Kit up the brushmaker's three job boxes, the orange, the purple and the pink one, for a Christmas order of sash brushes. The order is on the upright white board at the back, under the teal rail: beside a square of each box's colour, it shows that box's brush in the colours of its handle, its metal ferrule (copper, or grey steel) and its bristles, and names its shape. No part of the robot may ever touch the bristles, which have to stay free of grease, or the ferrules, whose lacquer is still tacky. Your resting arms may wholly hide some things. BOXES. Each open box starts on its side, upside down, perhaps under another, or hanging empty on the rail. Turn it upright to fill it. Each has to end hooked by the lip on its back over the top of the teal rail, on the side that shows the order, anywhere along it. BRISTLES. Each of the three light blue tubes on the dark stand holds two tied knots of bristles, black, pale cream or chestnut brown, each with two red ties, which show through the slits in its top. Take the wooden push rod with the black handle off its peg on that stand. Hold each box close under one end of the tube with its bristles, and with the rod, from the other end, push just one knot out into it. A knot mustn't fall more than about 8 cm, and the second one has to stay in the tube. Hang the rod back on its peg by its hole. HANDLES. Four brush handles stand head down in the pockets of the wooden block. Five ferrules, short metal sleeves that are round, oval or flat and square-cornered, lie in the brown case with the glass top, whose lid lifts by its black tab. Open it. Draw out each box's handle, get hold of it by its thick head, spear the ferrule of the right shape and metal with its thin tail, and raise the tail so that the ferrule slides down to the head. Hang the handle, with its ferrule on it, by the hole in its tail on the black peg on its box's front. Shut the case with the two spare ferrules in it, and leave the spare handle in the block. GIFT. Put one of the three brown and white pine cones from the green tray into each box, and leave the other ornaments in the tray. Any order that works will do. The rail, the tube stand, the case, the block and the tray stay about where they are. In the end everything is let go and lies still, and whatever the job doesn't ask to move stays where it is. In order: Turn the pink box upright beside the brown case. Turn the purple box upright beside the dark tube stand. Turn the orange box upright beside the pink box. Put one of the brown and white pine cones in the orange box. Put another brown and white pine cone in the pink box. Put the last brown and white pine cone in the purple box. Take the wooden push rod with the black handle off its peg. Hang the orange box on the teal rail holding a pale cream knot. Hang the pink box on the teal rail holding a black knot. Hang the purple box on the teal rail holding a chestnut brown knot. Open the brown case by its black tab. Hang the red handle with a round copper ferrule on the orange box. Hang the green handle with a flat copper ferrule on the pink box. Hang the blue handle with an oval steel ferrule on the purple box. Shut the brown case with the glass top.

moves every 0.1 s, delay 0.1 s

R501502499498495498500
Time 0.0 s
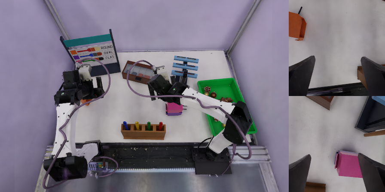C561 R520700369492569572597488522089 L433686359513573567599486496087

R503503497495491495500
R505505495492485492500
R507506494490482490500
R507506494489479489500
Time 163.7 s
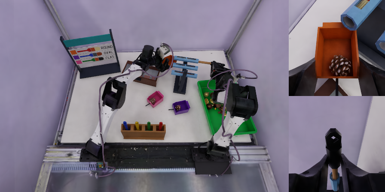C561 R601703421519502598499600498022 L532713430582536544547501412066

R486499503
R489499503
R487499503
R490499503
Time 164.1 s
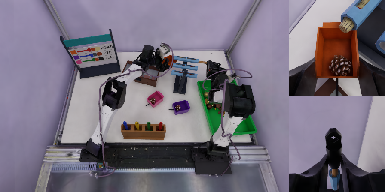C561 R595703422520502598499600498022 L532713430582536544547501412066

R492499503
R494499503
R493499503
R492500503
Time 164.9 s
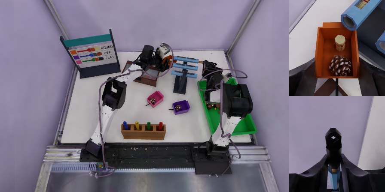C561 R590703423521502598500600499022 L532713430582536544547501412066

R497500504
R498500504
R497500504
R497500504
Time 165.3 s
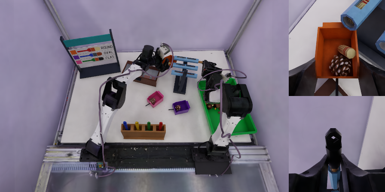C561 R590703423522501598500600499022 L532713430582536544547501412066

R498500503
R499501503
R501503502
R502503501
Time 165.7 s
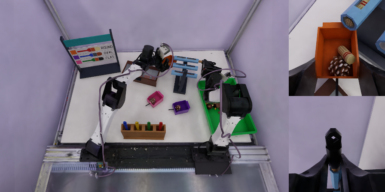C561 R589702423521501598500600499022 L532713430582536544547501412066

R502504501
R501503500
R501503500
hold
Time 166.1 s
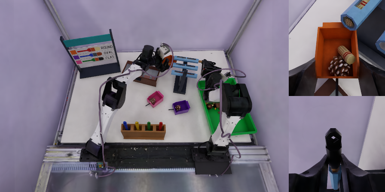C561 R589703424521501598500600499022 L532713430582536544547501412066

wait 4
R502500499 L486500503
R504500499 L472500506
R505500499 L459499506498497501490
R504500498 L448500506497493502490
R505500498 L451502506497492503490
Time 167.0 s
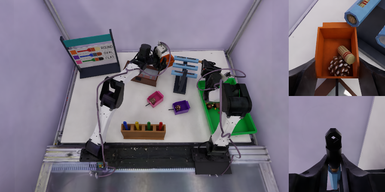C561 R589703424521501598500600499022 L527710431582535545548500412066

R505500498 L455502500496491503490
R503500498 L458501497496490504490
R502500498 L455504494494489505490
R502500498 L464505496495490504490
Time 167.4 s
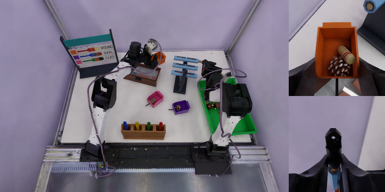C561 R589703424521501598500600499022 L513706431578537551555500416066

R502500498 L459506498494488504490
R502500498 L455509496492487505490
L451512493490486505490
L459513494491488504490
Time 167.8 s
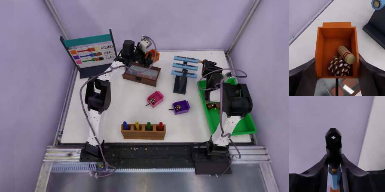C561 R590703424521501598500600499022 L503700430573538557561501421066

L458510493492487504490
L457511492491487504490
L453512489490486504490
L459513492490487503490
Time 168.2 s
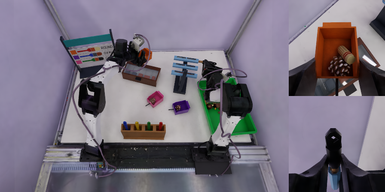C561 R590703423521501598500600499022 L491695428566541563569500427066

L457512492491486503490
L457513491491486503490
L453514488490485503490
L459515491490487503490
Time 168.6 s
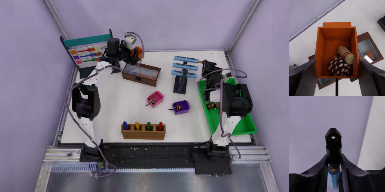C561 R590704423521502598500600498022 L480691426559543569576500435066

L458513492491487503490
L458513491491487502490
L453514488491485502490
L459516489491487502490
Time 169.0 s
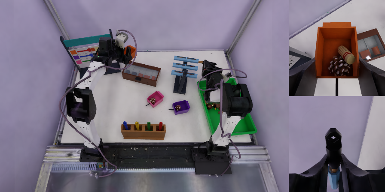C561 R590704423521502598500600498022 L469686424551544574582500443066

L458514490492486502490
L459513491493486501490
L454515489492485501490
L460517491492487501490
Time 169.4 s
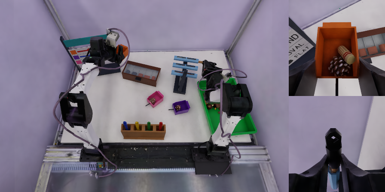C561 R590704423521502598500600498022 L457682421542545579588500452066

L459514491494487501490
L459514491494487501490
L455514489494485500490
L460515492494487500490
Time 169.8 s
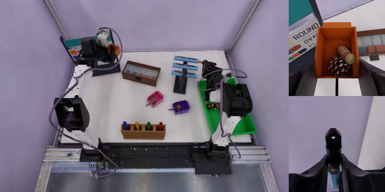C561 R590704423521502598500600498022 L446678419534544583592501462066

L460514492495486500490
L460514492495486499490
L454514490495485499490
L460516492494487499490
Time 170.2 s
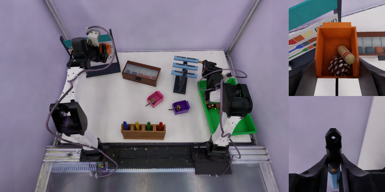C561 R590704423521502598500600499022 L435673416525542587596502472066

L459514492495486499490
L460514493495486499490
L455513492496485498490
L460515493496486498490
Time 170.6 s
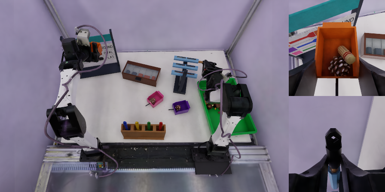C561 R590703423521502598500600499022 L423669414515540591598503483066

L459513494496486498490
L459513495497485498490
L453511496497484498490
L458511497497485498490
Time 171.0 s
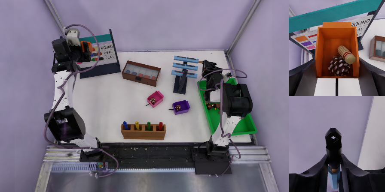C561 R590703423521502598500600499022 L412666411505538593600503494066

L459508502499485498490
L462505506500485498490
L462501509501485498490
L462500511502485499490
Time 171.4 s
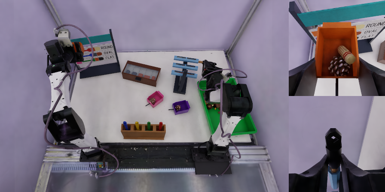C561 R590703423521502598500600499022 L402664409494537593600502506066

L470506512501488499490
L477515517499491498490
L481519522498493498490
L483519525498494498490
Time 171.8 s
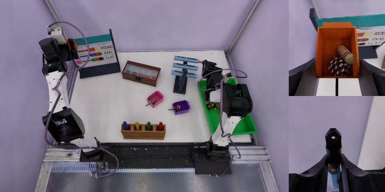C561 R590703423521502598500600499022 L397660409487533593599502513066

L484520524497494498490
L485520522498495498490
L486519522498495499490
L487520521498495498490
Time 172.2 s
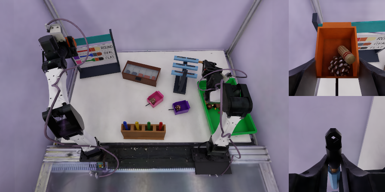C561 R590703423521501598500600499022 L395660413485533593599501515066

L488520521498495499490
L489520518497496498490
L490520516497496499490
L490519514498496499490
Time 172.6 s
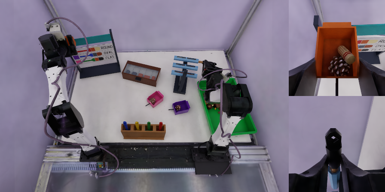C561 R590703423521501598500600499022 L394660415484533593599501516066

L491522513497496498490
L491523512497496498490
L491523512497497498490
L492521511497497499490
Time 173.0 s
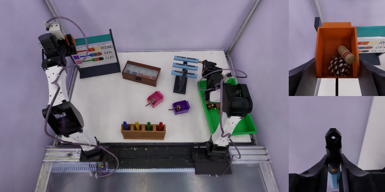C561 R590703423521501598500600499022 L393660416483533593598501517066

L494515508498498499490
L497505504
L499497501
L500495500
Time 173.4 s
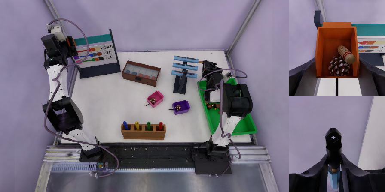C561 R590703423521501598500600499022 L391666418481536591598500520066

L501497499
L501498499
L501499499
L501499498
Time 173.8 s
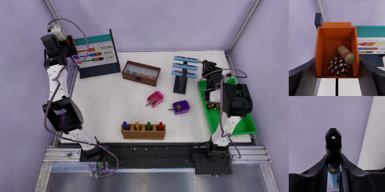C561 R590703423521501598500600499022 L391665419481535592598500520066

L501499498
L501499498
L501499499
L501499499
R506500499 L501499503
R511499498 L500500508
R511500498 L500500508
R511500498 L498500511
R508501497 L498506513
R507501497 L498509515
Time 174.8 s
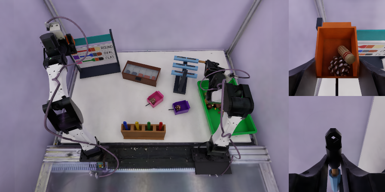C561 R594703423522501598500600499022 L390662420481533592598501520066

R505501497 L500511512497500500490
R505501497 L501510508497500500490
R505502497 L502509505
R507502497 L501508504
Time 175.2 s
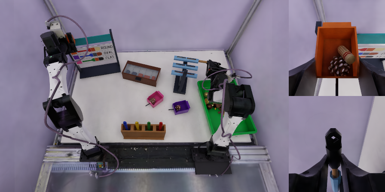C561 R596703422522501598500600499022 L390663422481533592598501520066

R508503496 L500508504
R505503497 L500508503
R502503497 L500508502
R500503498 L501506500
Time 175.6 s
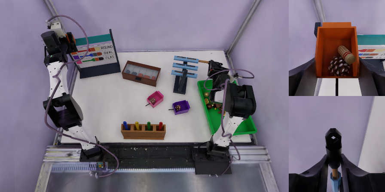C561 R599703422521501598500600499022 L390664423481534592598501520066

R499503498 L500503499
R499503498
R499503498
R499503498
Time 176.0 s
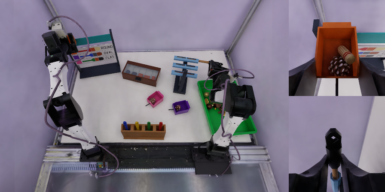C561 R599703422521501598500600499022 L390665423481535592598501520066

R499503498
R499502498
R499503498
R500502499
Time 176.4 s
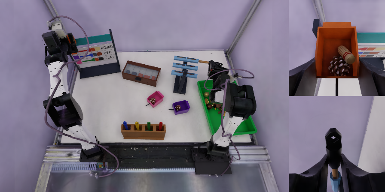C561 R599703422521501598500600499022 L390665423481536592598501520066

hold
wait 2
R507499498 L500503500
R514499497 L500507500
R520499496 L500511500
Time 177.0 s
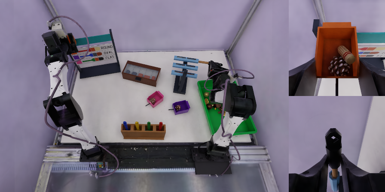C561 R599704421521502598500600498022 L390665423481536592598501520066

R521499495 L501515500
R518499496 L501517500
R517499496 L501515501
R517499496 L501507501
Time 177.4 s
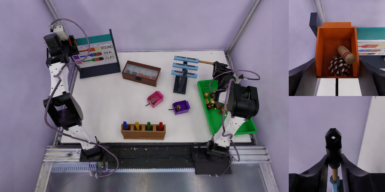C561 R607703420522502598499600499022 L390670423482538591598500520066

R517499496 L501501501503500501490
R516499497
R513499498
R510499500
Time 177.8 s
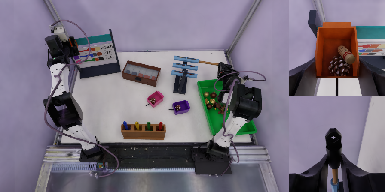C561 R613703418522502597499600499022 L390671423481537591598501520066

R505499502
R505499503
R506500503
R509500503
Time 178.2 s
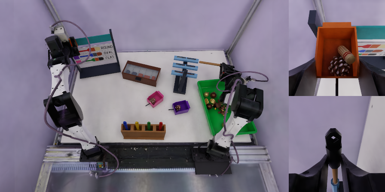C561 R616703417521501598499600499022 L390672423481536591598501520066

R510499503
R509499503
R505499505
R503500506
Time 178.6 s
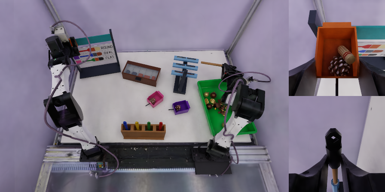C561 R618703416521501598499600499022 L390672423481536591598501520066

R502500506
R502500506
R502500506
R502500506
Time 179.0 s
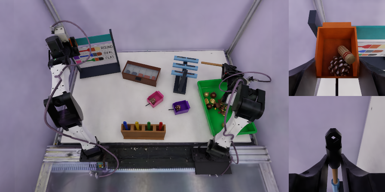C561 R618703416521501598500600499022 L390672423481536591598501520066

R502502505
R501505503
R501508502
R500508501
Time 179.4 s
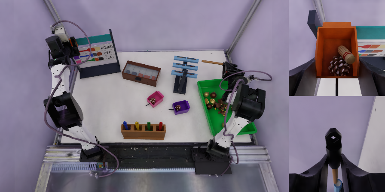C561 R619701417521500598500600500022 L390671423481535592598501520066

R500505501
hold
hold
hold
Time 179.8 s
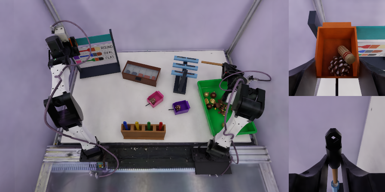C561 R619703418521502598499600499022 L391671423481535592598501520066

hold
R499500487498502499490 L499501500500500499515
R499500473496504499490 L499501500500500499515
R496501459494503500490 L500501500500500500514
R495497450493502500490
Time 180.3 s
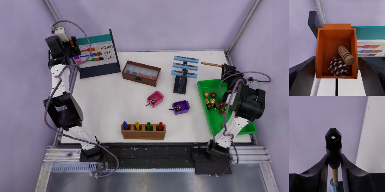C561 R618705414521505598498600496022 L391671423481535592598501520079

R497493463496501499490 L500502501
R491496477496499499490 L502498486
R484503488495496500490 L505494472
R482509491495496500490 L506492470
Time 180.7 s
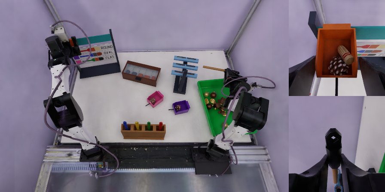C561 R619702405524507597497600493022 L391671422481535592598501520080

R486507491496497500490 L510489466499503500500
R489504493498498499490 L511495464497504501500
R490502494498498498490 L512510461493505500500
R491500494 L519521462491507501500
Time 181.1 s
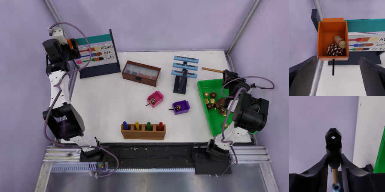C561 R617704404522511597496599490022 L395664412483531594598502517080

R491500494 L525526465491509501500
R493499496 L530532467490511501500
R496500498 L524529477491509501500
R498502499 L528529482491510501500
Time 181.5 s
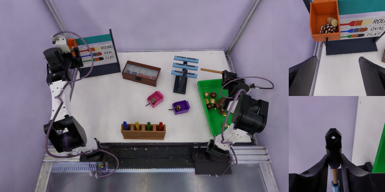C561 R615703403521511597497599489022 L401667400489534593599503511080

R499502499 L533531485491511501500
L539536482491512501500
L532530485492510501500
L531528485493510501500
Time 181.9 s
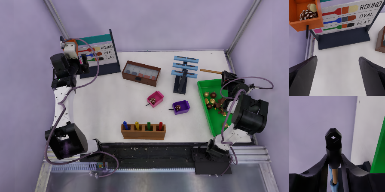C561 R615704402521512597498599489022 L411673396497538592600505501080

L532528486493510501500
L537535484492511501500
L531529488493509501500
L530527489494509501500
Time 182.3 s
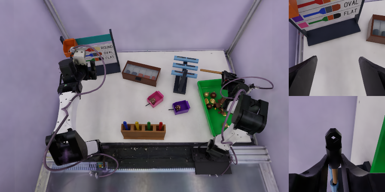C561 R615704402521512597498599489022 L421679391506542591599505491080

L531526489495510501500
L536531486494511501500
L529525489495509501500
L529523490496509501500
